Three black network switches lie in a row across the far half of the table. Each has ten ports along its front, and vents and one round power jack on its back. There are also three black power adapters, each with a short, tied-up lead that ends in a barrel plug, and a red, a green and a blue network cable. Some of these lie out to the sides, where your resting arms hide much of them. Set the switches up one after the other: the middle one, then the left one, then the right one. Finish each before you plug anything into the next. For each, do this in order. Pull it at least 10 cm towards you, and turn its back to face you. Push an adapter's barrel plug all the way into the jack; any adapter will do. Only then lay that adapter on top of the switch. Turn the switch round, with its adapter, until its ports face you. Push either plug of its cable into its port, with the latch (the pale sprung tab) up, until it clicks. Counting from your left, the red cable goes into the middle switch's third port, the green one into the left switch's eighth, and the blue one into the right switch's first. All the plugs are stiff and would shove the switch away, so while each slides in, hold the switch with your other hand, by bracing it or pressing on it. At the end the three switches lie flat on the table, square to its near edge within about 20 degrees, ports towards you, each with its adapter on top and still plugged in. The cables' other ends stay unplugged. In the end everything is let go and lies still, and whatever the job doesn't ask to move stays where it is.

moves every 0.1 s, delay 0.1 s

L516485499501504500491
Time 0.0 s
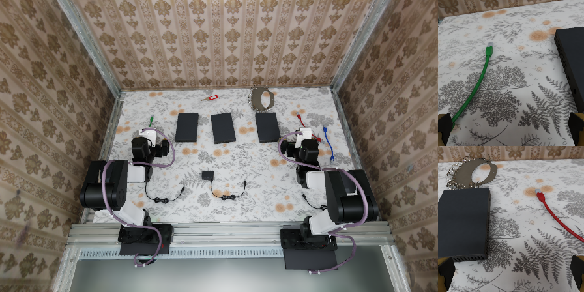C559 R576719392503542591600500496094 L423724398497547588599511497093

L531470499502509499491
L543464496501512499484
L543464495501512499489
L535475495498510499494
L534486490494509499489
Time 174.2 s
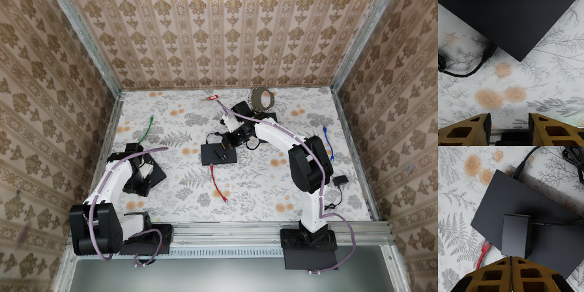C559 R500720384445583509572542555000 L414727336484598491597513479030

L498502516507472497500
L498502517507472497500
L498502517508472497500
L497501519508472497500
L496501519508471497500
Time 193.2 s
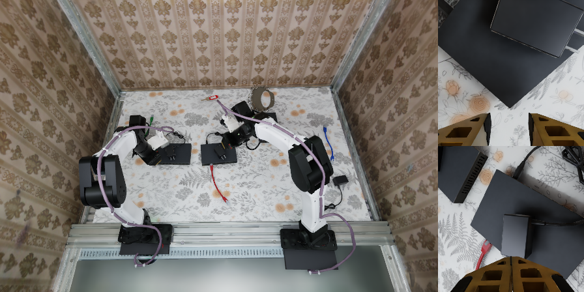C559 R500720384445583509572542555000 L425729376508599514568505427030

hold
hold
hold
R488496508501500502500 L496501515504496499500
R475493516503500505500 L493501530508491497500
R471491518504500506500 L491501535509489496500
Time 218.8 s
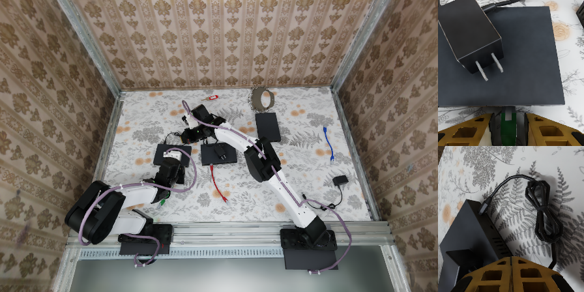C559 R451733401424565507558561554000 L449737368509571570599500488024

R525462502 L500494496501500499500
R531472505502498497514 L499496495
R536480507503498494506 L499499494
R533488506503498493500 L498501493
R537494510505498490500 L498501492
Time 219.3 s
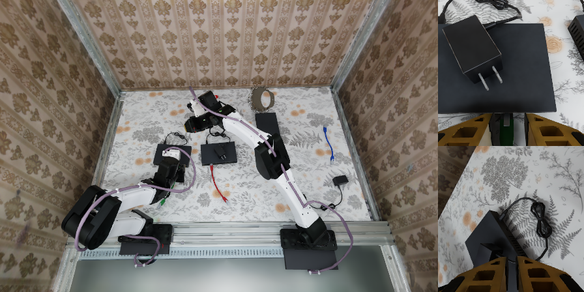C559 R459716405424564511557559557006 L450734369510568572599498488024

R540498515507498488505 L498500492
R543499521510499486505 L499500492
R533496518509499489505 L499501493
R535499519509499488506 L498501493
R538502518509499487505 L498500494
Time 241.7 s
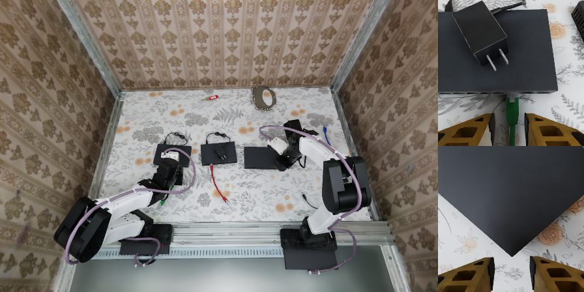C559 R560733367487599510574503567030 L448733365507572569599501489024

R501487502
R501487503
R501488504
R501491503
R501496501
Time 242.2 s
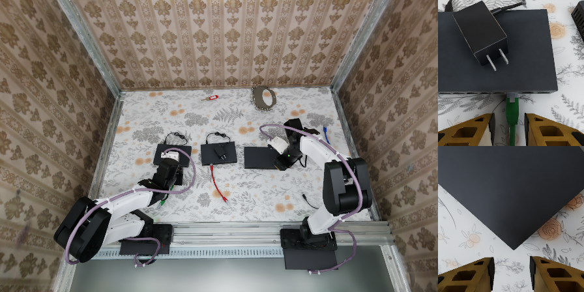C559 R560731367487599510574503567030 L448733365507572569599501489024

hold
hold
hold
hold
hold
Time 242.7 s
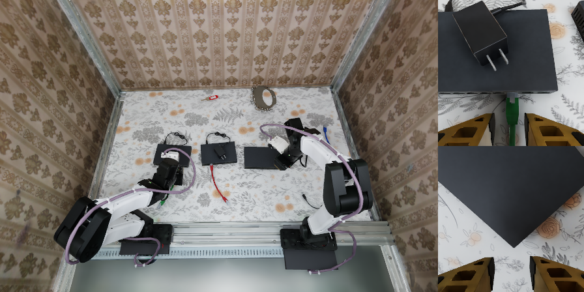C559 R560730367487599510574503567030 L448733365507572569599501489024

R503500497502501500500 L512492505499503498500
R506500493504502501500 L524484511499505496500
R508501489505503502500 L535477516499507494500
R507505490504503502500 L530481514499506495500
R508507491505504503500 L531485511497507494500
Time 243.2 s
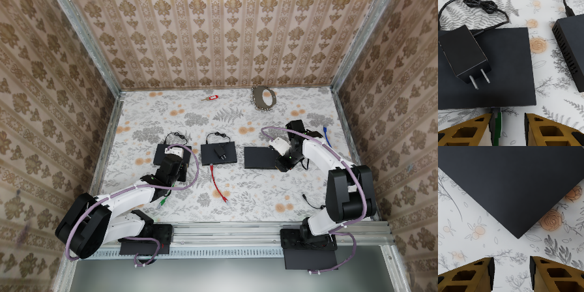C559 R561728364487598513575502566030 L454728368512571569599498484024

R509507492506505504500 L533489509494508495500
R510506490508505505500 L541486511493509494500
R509504490509505506500 L546485512494511493500
R508504490510505507500 L547488511493511492500
R506504491510504508500 L544493509492511493500
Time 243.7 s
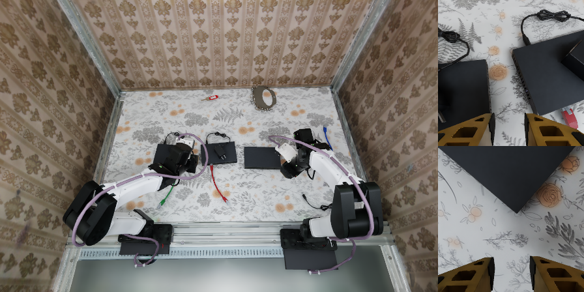C559 R565729358486597520579499561030 L467721374523572566596492475024

R506504491510504508500 L546494509492511493500
R505504491510503508500 L547494509492512493500
R504504491510502508500 L547495509492512493500
R504504491510502508500 L548497509492512492500
R504504491510501508500 L549498509492513492500
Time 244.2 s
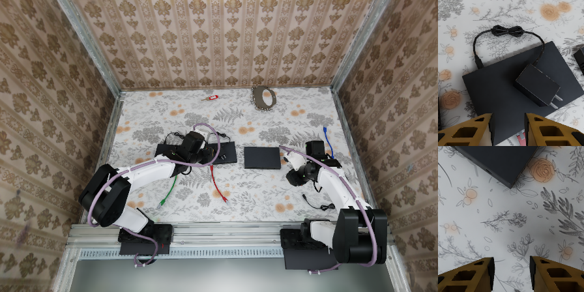C559 R570729352483594530585498553030 L484719379536573558592484463024

R504504491510501508500 L548499508492513493500
R504503490511500507500 L549499509492514493500
R504503490511500507500 L550498508492514493500
R503503490511499507500 L548499507492514493500
R503503490511499507496 L548500506492515494500
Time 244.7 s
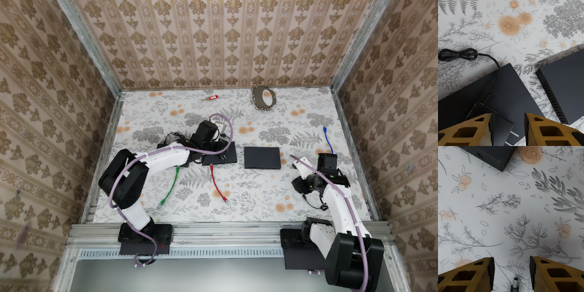C559 R574729346481589541589497546030 L501717385549573547584473453024

R503504488510499507500 L548501506492515494500
R502504487510498507500 L548502506492515494500
R500505485509498507500 L548503504492516494500
R498507482508497508500 L548504504492516494500
R497507482507497508500 L546505503492516495500
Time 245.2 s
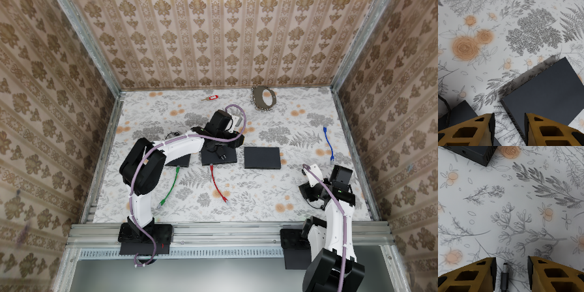C559 R580728342482582554592495538027 L519716391561571535575464444024

R496508482507496509500 L546507503492516495500
R494508482507495509500 L546510502491516495500
R493507484508495508500 L543512501491516495500
R490508487508494507500 L543516500491516495486
R488510491508493507500 L542518499491516495486
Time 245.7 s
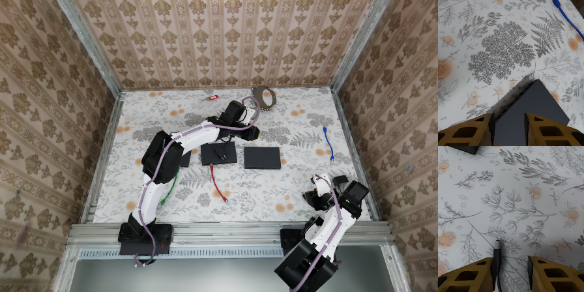C559 R585729335483578561595497531027 L536716397570567522563455436021

R487511493507493506500 L540519498491516496492
R487509496506494506500 L528517494492513497500
R487508498505494506500 L521519491492511499489
R487509500505495506500 L517521490492510499489
R487510500504496506500 L519521493493510499500
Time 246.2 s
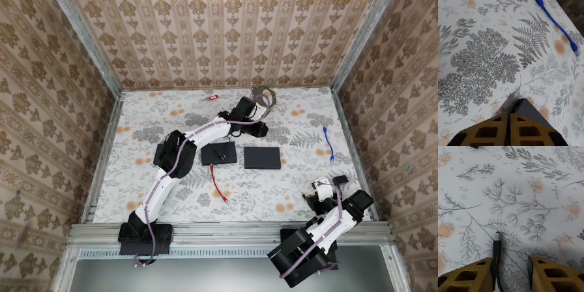C559 R585731333481575563594496533027 L548720400576564511553449432001

R489510500504497505500 L516523492492510500500
R491507502504497504500 L513522491492509500500
R492506502504497504500 L510520490493508500500
R493506503505498504500 L509518490493507500500
R493506503505498504500 L509517490494507500500
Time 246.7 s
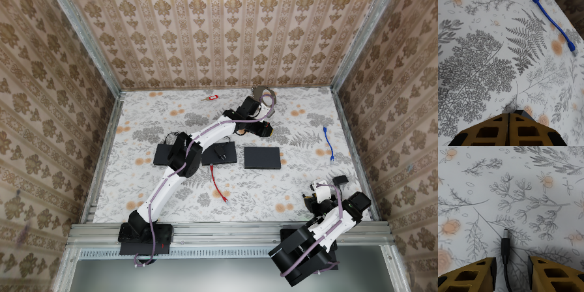C559 R584733332478575562594499534027 L554723401577564504549446432000

R494506503505498504500 L510517491494507500500
R495505504505498503500 L508519490494507500500
R495505504505498503500 L505518490494506500500
R494504503505498503500 L502517489495506501500
R494503503505498503500 L502514490495505501500
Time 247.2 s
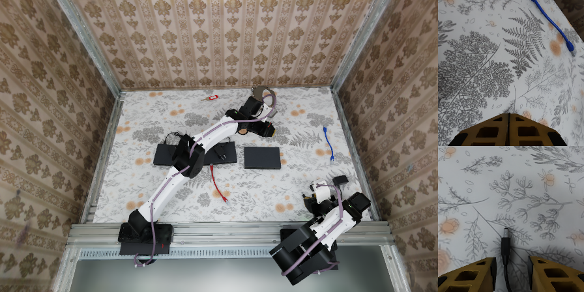C559 R584734332478575562594499534027 L556725401577563501547444432000

R493503503505498503500 L503512491496505500500
R493503503505498503500 L502513491496505500500
R495502503504498503500 L502514490496505500500
R498500503503498502500 L502513492496504500500
R499499502 L501508494498503500500
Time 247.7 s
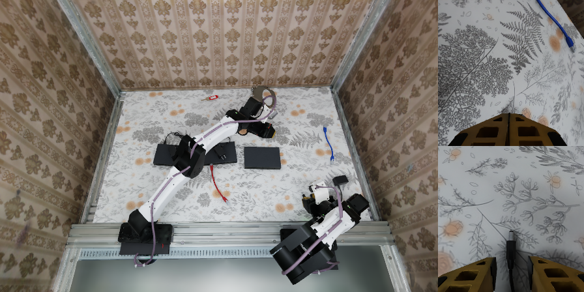C559 R582735332475573564593501536027 L557727400577563498545443432000

L501502497
L501497499
L500496501
L500497501
L500497501
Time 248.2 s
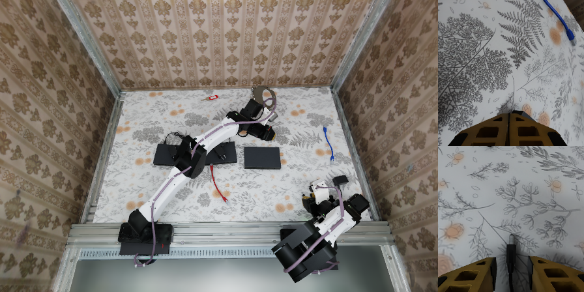C559 R582735333474572565593501537027 L557729398577564495544441432000

L500497501
L500497501
L500497501
L500497501
L500497501
L500497501
L500497501
L500497501
L500497501
L500497501
L500497501
L501496502
L501494502
L501494502
L501494502
R499505503500502500500 L500501501500499501500
R497509506500504500500 L498509500498499502500
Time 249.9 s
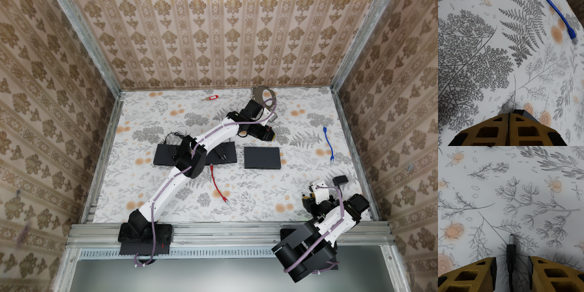C559 R582735333474572565593501537027 L557730398577564494544441432000

R498508506500504500500 L498509500
R502507506500504499500 L497514499497499503500
R505506506499504499500 L496519498497499503500
R504506504499503499500 L496519498497499503500
R503503503 L496518498497499503500
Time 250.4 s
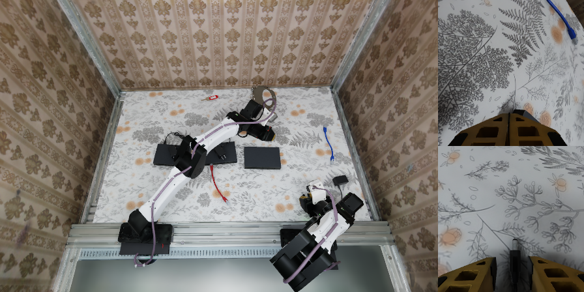C559 R580738334475571566594501534027 L556730398577564494544441432000

R505501502 L497514499497499503500
R504501502 L498512500498499502500
R503501501 L497512500498499502500
R503501501 L498512500498499502500
R501501500 L497512500498499502500
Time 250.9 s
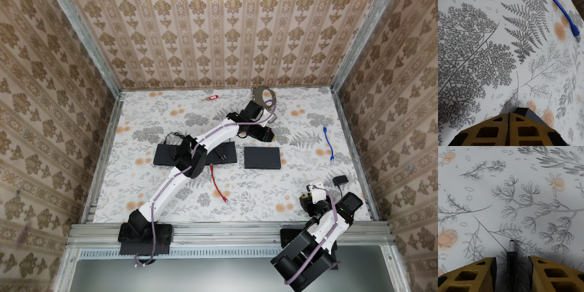C559 R581738335477571567594500533027 L556732398576564494544441432000

L498511500498499502500
L498511500498499502500
L498511500498499502500
L498511500
L498511499
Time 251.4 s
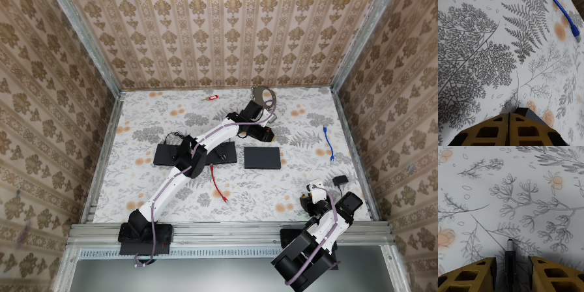C559 R581739335477572566595500532027 L556732398576564494544441433000

L498510499
L498507500
L498505499
L499503500
L499502499
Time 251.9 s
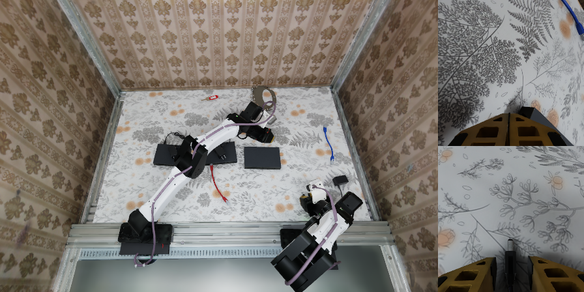C559 R581739335477572566595500532027 L556734398575565493546441434000

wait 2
L500498500
L500497501
L500497501
L501497500
L501497500
L501497500
R499501500496500500500 L500497501
R498501500490500497500 L500497501
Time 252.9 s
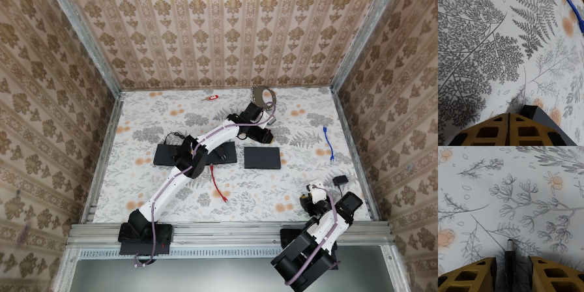C559 R581739335477572566595500533027 L556735397575566493546441434000

R500500501487501496500 L500497500
R506497502491503496500 L501497500
R511494503495506497500 L501497500
R510495502497506498500 L500498500
R508495502498504499500 L500498501
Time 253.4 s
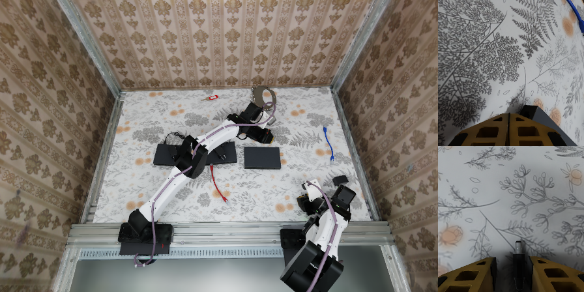C559 R579740334477579558594501535027 L556735397575566493546441434000

R507494503499503499500 L500498501
R506493503 L500498500
R505494502 L501497500
R502497500 L501498500
L500498500
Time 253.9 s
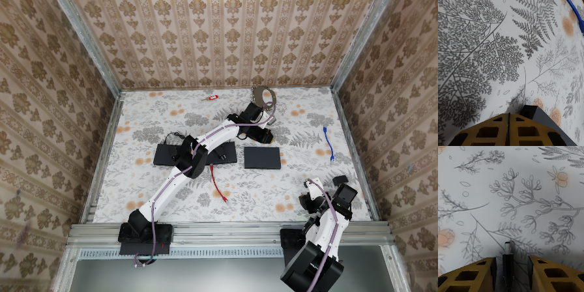C559 R581739335480579558594499533027 L556735397575566493546441434000

R499501498 L500498501
L500498500
L501498500
L501498500
L500498501
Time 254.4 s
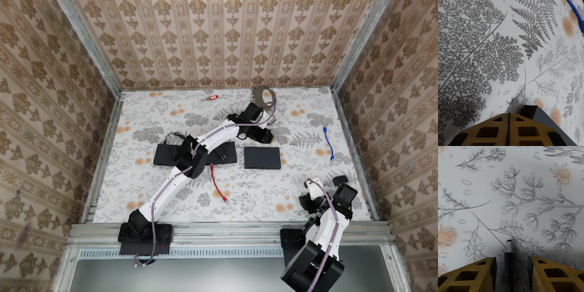C559 R581739335479580557594501533027 L556735397575566493546441434000

L500498501
L500498500
L501498500
L501498500
L500498500
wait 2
R500503500500499500500
R499506499500497500500
R499508499500496499500
R500508500502496499500
R501506502503496498500
R501505502503497498500
R499504502504497498500
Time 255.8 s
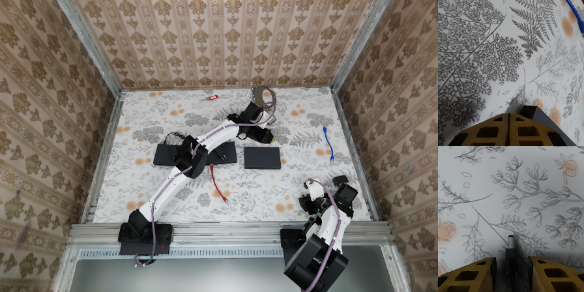C559 R581741334478581554594503534027 L556735397575566493546441434000

R498503502504497499500
R498503501503498499500
R498504501503498499500
R498503501503498500500
R498501501
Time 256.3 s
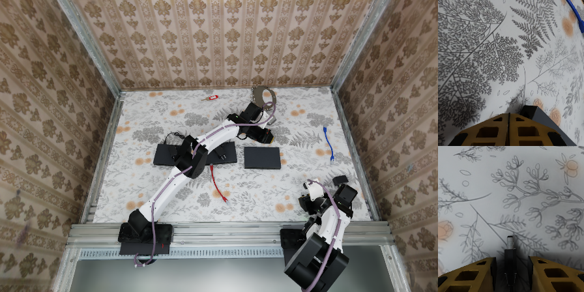C559 R581742334478581555593501536027 L556735397575566493546441434000

R499499502
R498499501 L501497501
L501497501
L501497501
L501497501
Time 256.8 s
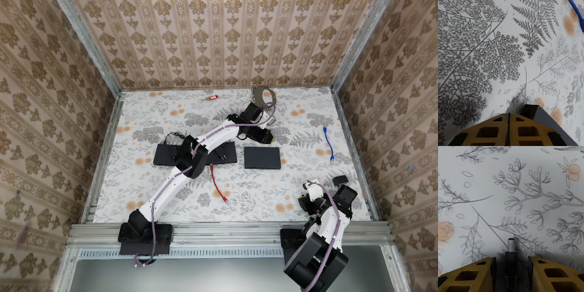C559 R580742334477579556593500537027 L555735397575566493546441434000

L501497501
L501497501
L501497501
L501497501
L501497501
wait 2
L499502499
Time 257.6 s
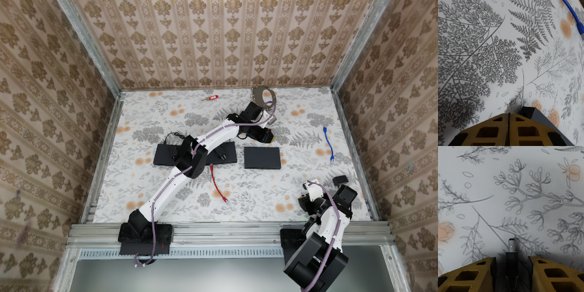C559 R580742334477579556593500537027 L556734398575565494546441434000

L499502499
L499502499
L499502499
L499502499
R500501499499500500474 L499502499
R500501499499500500474 L499502499
R500501499499500500491 L499502499
R500500500499500500493 L499502499
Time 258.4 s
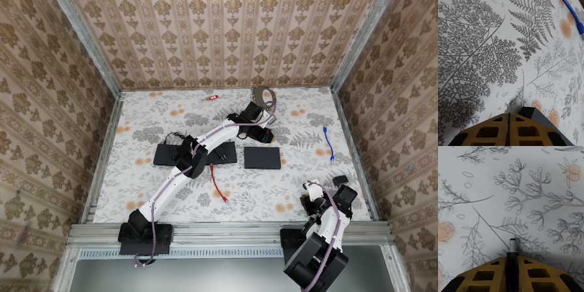C559 R580742334477579556593500537008 L556734398575565494546441434000

R500500500500500500493 L499502499
R500500500500501500493 L499502499
L499502499
L499502499
L499502499
L500502499
L500502499
hold
L498505500501503500500
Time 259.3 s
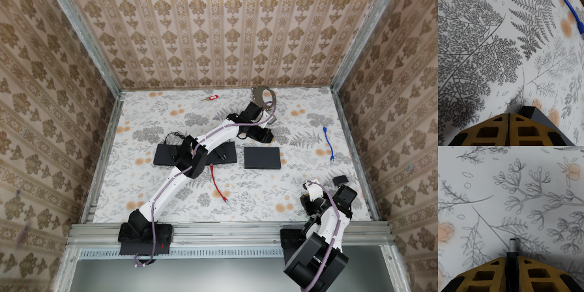C559 R580742334477579556593501536008 L556734398575566493546441434000

L494510500503508499500
L493513499504511499500
L495512498504510498500
L496511500502507498500
L498511500501505499500
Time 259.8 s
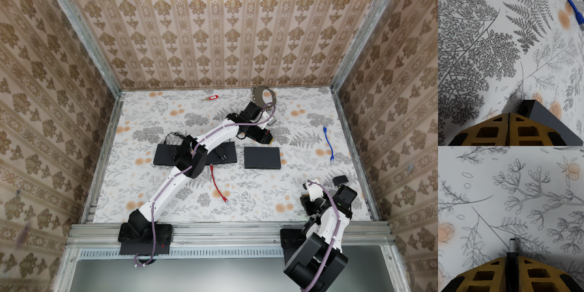C559 R580742334477579557593501536008 L555735397575566491541443429000

L499512500500504499500
L499512499499504499500
L499511500499503499500
L499511501
L499512500
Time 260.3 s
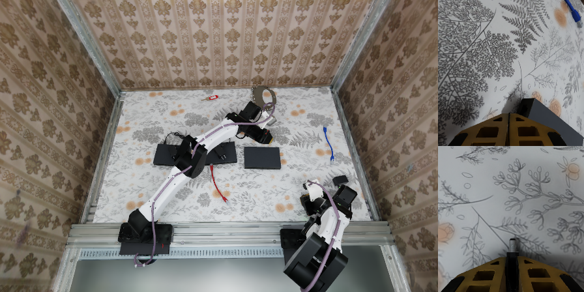C559 R580742334477579557593501536008 L555735397575565489538443427000

L500509500
L500503499
L501498500
L501497500
L501497500
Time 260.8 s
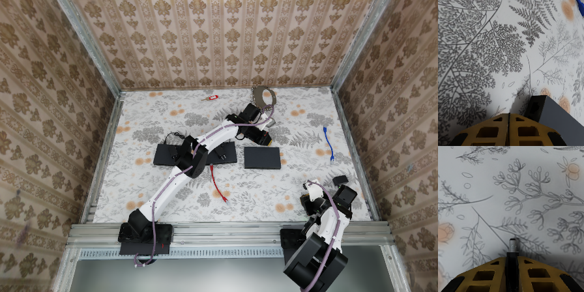C559 R580742334477579557593501536008 L554738397575565488538442428000

L501497500
L501497501
L501497500
L501497500
L500498500
L501498500
L501498500
L501498500
L500498500
L500498500
L500498500
L500498500
L500498500
R504486504502500497493 L500500500
R508472508505500495492 L500501500
R509468510506499494493 L500501500
R498469515506502498493 L501500500
R485476517505505501493 L501499500500500500500
R471487520502510505493 L502496500
